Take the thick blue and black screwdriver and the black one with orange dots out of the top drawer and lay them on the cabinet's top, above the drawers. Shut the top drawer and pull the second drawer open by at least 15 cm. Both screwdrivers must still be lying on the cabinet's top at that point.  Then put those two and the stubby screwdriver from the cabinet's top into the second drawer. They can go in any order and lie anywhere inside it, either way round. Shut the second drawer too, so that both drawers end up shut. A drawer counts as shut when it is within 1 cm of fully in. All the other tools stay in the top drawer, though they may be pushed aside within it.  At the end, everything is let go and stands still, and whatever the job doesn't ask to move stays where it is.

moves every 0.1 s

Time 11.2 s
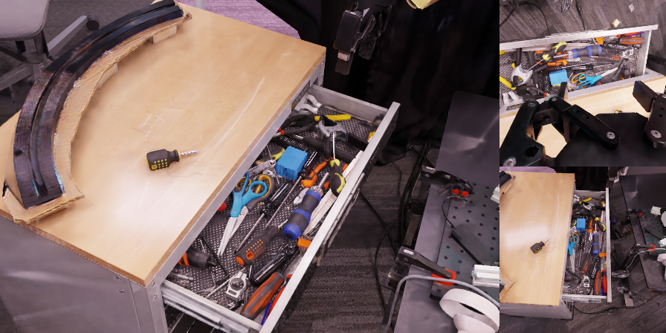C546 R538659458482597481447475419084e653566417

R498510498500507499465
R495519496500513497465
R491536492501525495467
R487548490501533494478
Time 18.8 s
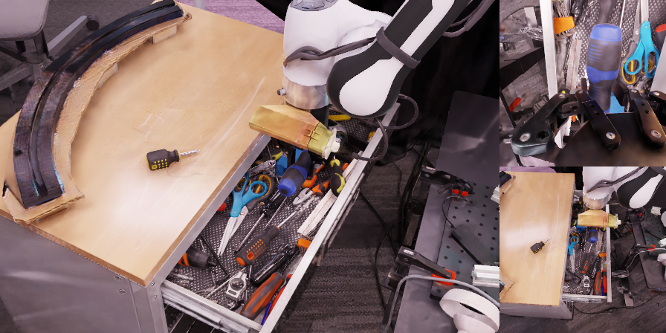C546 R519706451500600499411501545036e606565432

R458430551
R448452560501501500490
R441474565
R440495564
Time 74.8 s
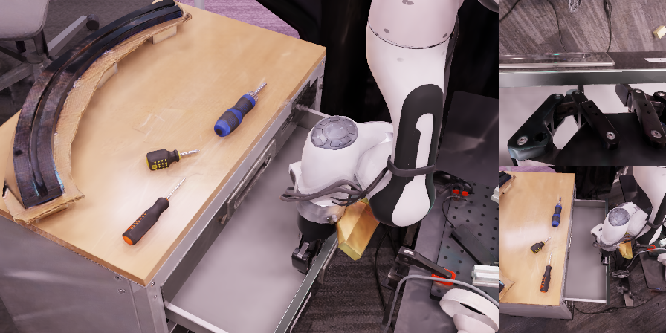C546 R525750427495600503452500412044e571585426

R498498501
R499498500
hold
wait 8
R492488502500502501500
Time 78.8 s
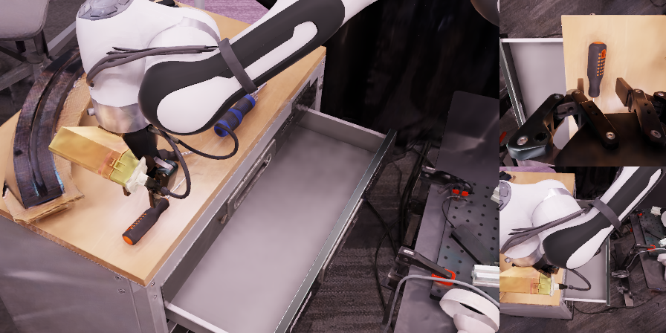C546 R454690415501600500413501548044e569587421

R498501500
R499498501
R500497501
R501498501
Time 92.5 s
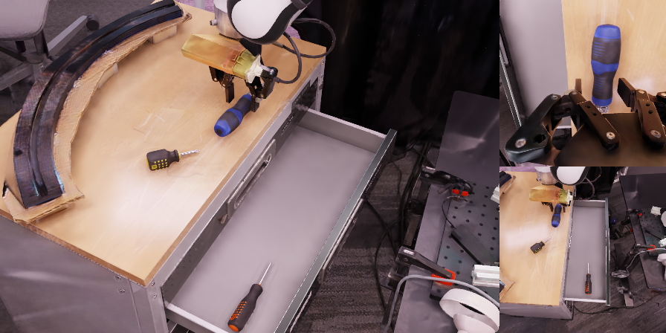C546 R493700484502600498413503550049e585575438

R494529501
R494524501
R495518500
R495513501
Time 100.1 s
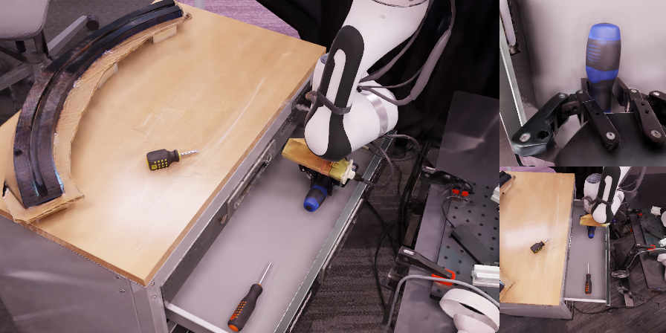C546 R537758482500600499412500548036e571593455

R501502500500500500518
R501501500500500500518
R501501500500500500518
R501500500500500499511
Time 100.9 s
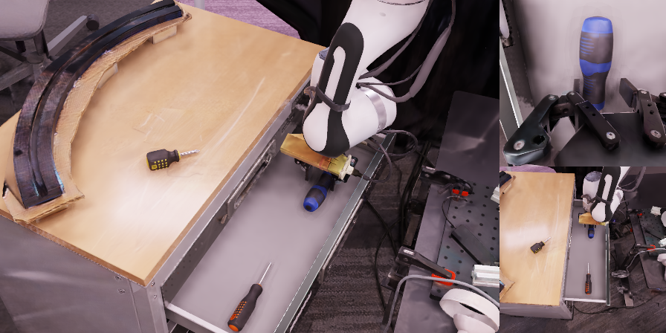C546 R535754485500600501412499548054e573590452

R498404483498488499500
R498405473498477499500
R499414465497467499500
R501423463498461498500
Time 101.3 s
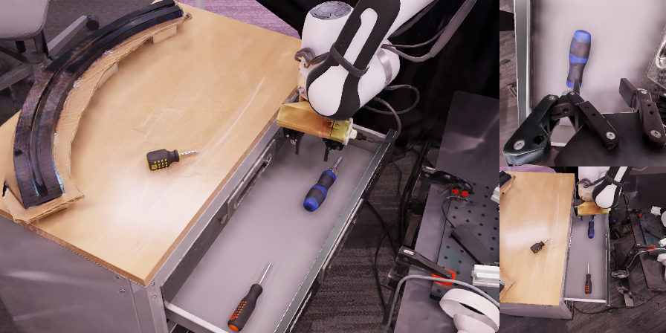C546 R529733483498600501405498530054e584576442

R501429465498458498500
R500432467499456498500
R498434468499455498500
R496435469500455498500
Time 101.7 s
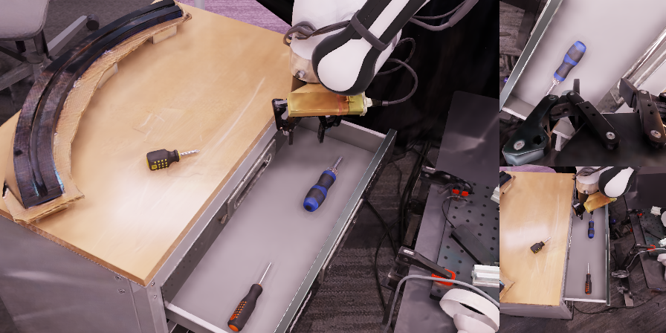C546 R523713473498600500402498481054e599567436

R491439470500455498500
R486443472500455498500
R478449474501454497500
R472455476501454497500
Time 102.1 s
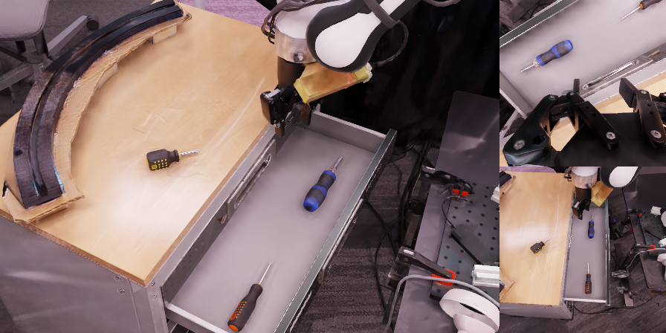C546 R515698466497600499421497439054e607565433

R458464477502454497500
R447471478502455497500
R433483480502455497500
R422494482502455496500
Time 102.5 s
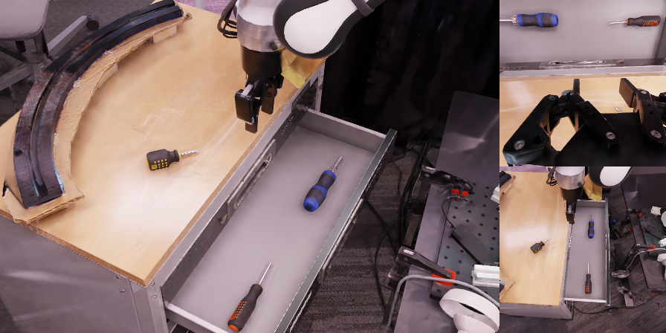C546 R501688459495600499452497412054e603565431

R415503484502455495500
R411507484502455495500
R413507486502458496500
R416505487502460496500
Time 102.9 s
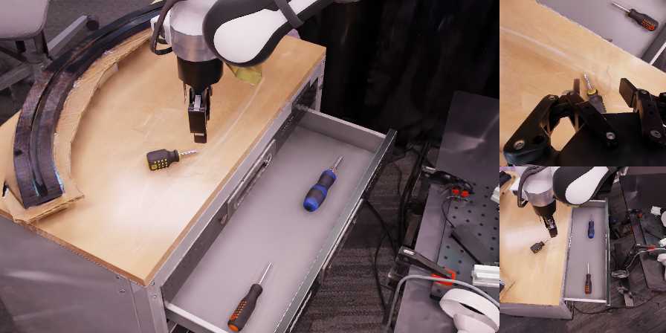C546 R472689453496600498502498400054e583576433

R431502492502468496500
R445500497502474496500
R466497503503484497500
R483495506503492497500
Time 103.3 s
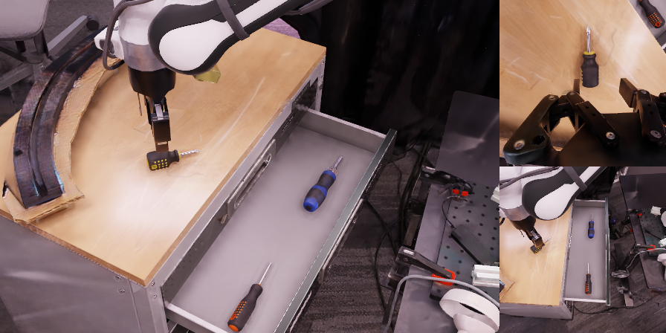C546 R457691450497600497526498403054e570586434

R495494507503496497500
R501492506503498497500
R504491506503499497500
R505492505503500497500
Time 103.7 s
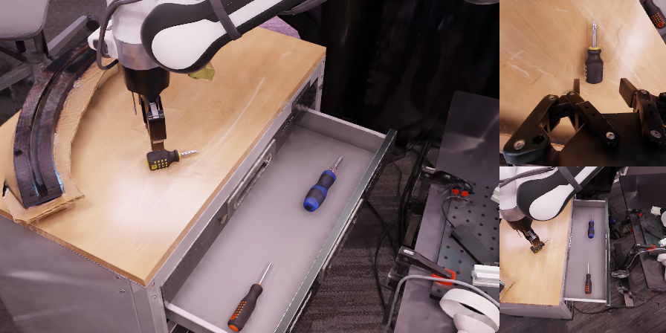C546 R455691452498600497529498404054e568588435

R504493504503500497500
R503496502
R502498500
hold
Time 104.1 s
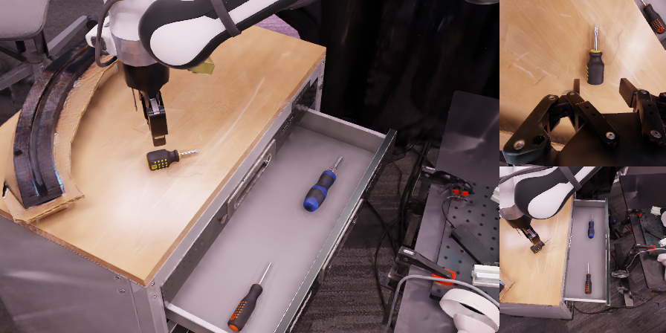C546 R455690452500600499530499405054e568588435

hold
hold
hold
hold
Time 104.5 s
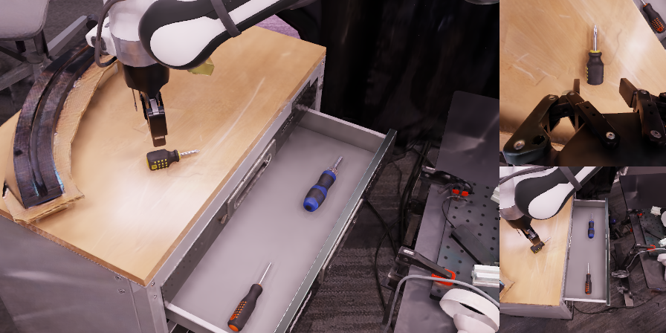C546 R455690452500600499529499404054e568588435

hold
R499514499500498500500
R498527497500496500500
R498539497500496501500
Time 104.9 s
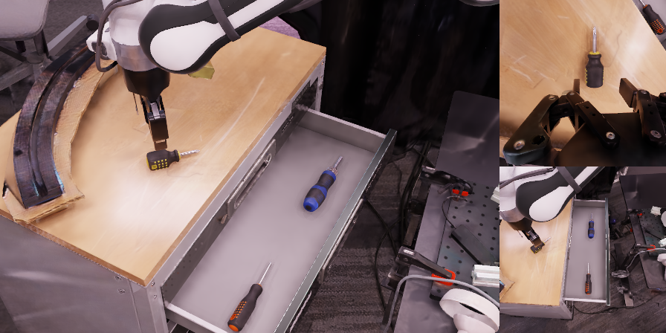C546 R456692452501600499529499404054e568589435

R496545498500496502500
R496540499500496502500
R496531501500497502500
R496522501500497503500
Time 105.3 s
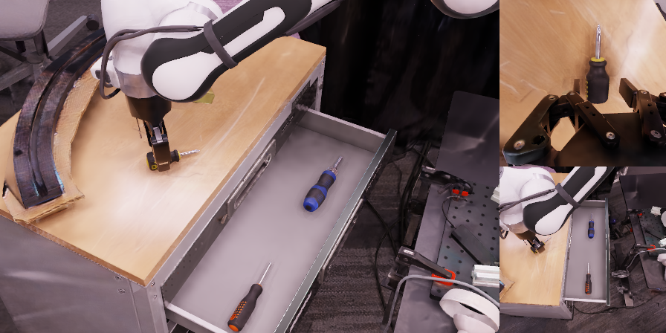C546 R456705451503600499530499405054e564594435

R496517501500497503500
R496510501500497503500
R497506501500497503500
R496503501500497503460
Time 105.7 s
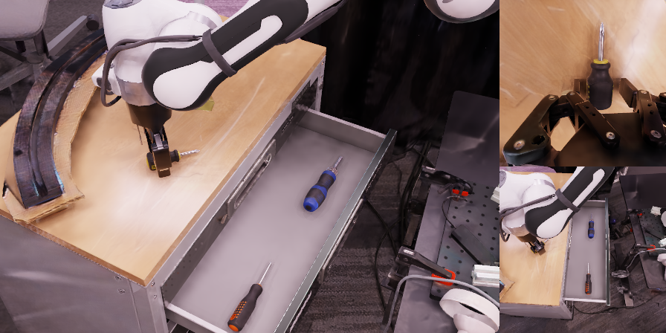C546 R456708451503600499530499405052e563595436

R496502501500497503460
R497502501500497503460
R497502501499497503460
R499502501499498502468
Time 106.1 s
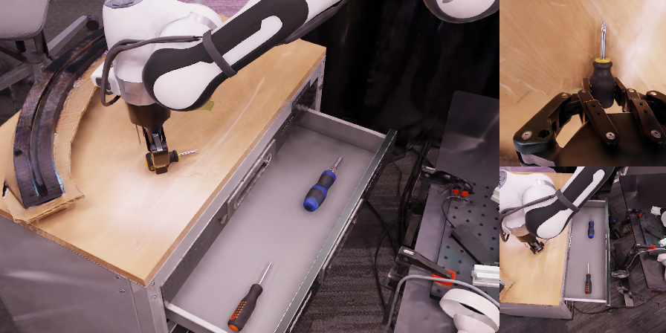C546 R455708451501600500532500405031e563595436

R500502501499499502469
R501492501499500501469
R502483501
R503469500
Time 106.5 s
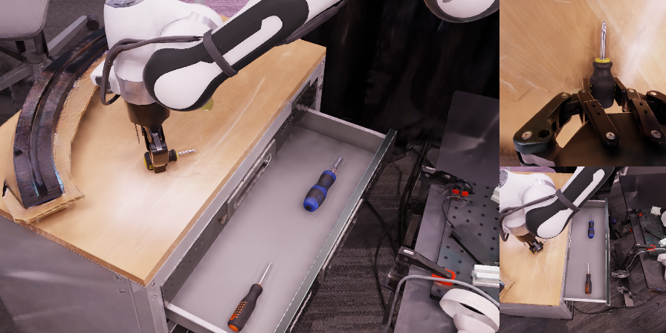C546 R454707452499600500533500405031e563594436

R503456500
R505453499
R507455498
R508468497
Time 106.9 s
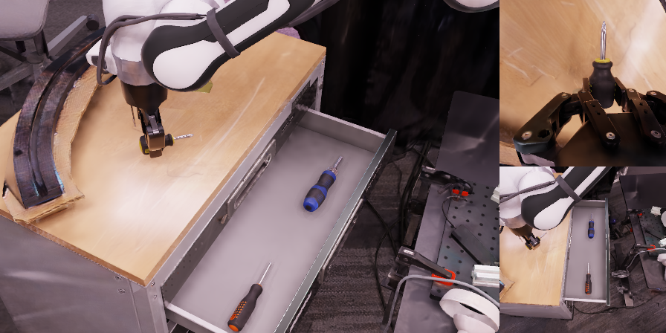C546 R453697452497600500532501405031e566591435

R508480497499500497490
R507489497499500497490
R507493498499500497490
R507493498499500497490
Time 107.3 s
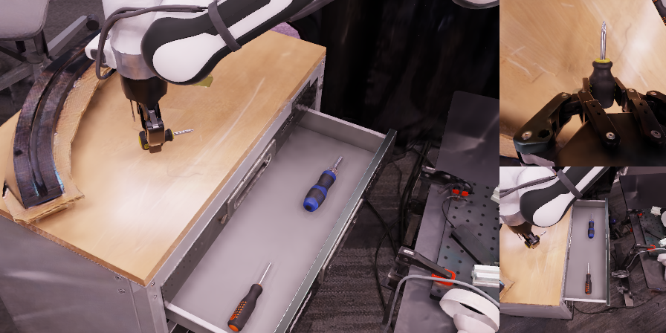C546 R453695452497600500533501406031e567590435

R507493498499500497490
R505492499
R502492499
R500494500
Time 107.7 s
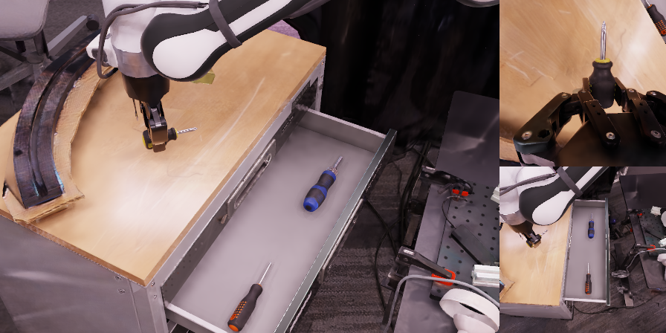C546 R455694452500600500533500406031e567589435

R499496500
hold
R499501499
R499502499
R499502499
R499502500
R499502500
R499502500
R499502500
R499502500
R499502500
R510501500500508500490
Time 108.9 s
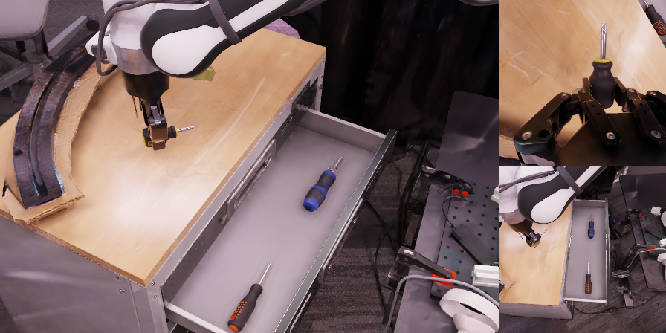C546 R455693451500600499532499405031e568589435

R521501501500517500490
R540500501500530500490
R556496502501539501490
R568492502502545501490
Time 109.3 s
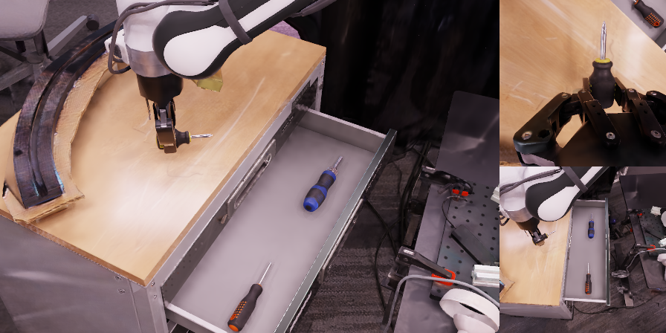C546 R463695452502600498506498400031e572585435

R576489501502548501490
R579489499502549502490
R580490498502549502490
R581491498502550502490
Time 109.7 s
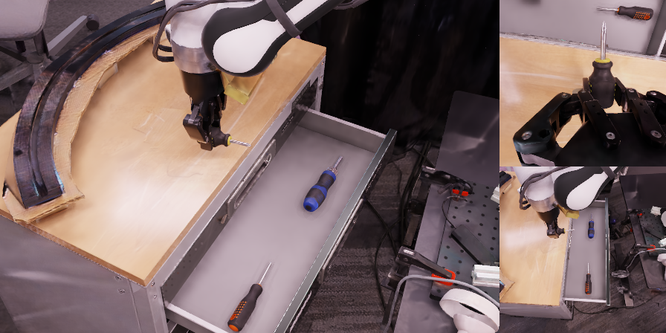C546 R482693452503600498460500408031e585574432

R581492498502550502490
R579493498502550503490
R577494497502549503490
R571500498502549503490
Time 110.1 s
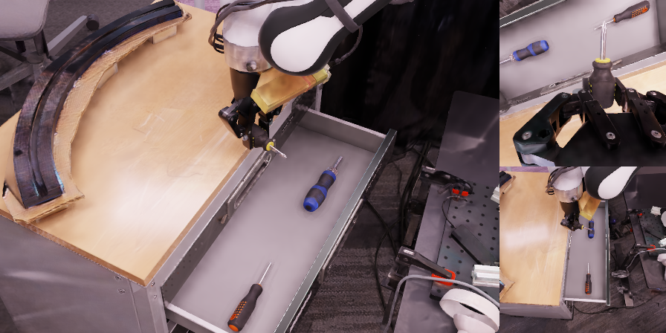C546 R502693452503600498421501438031e599567430

R565505499502549503490
R557518502503549503490
R551529504503549503490
R538549508503548502490
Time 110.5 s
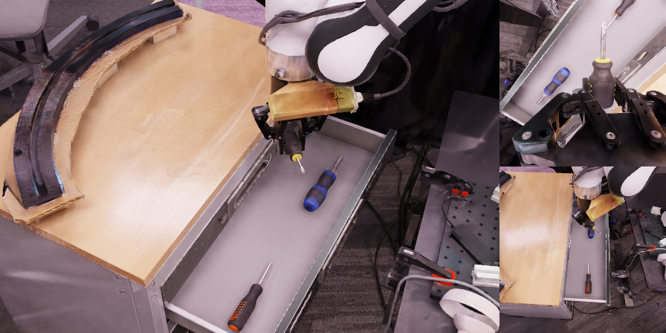C546 R516699451502600498402501482031e607564430

R528564511503548502490
R517578513502549501490
R508589514502549500490
R503596513502540500490
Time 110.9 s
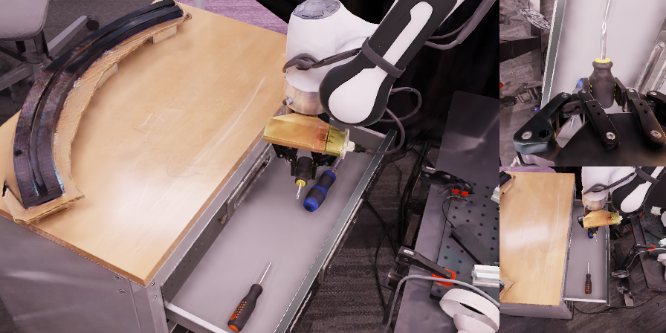C546 R523719454501600498404501529031e596569432

R499600511502530500490
R497591507502518500490
R494582504501511500490
R492566502501506501490
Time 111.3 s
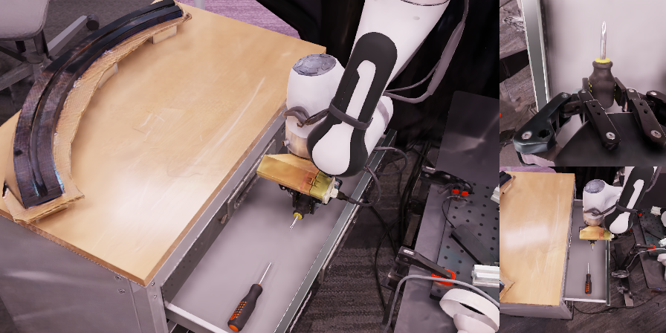C546 R524743456502600499411502545031e576581435

R491554502501504502490
R492540502501503502490
R493530502501502502490
R494518501
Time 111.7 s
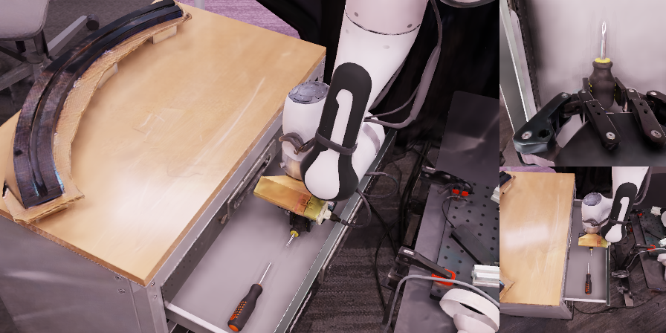C546 R523758456503600499412503547031e566592439

R495508501
R496502501
R497499501
R497498501
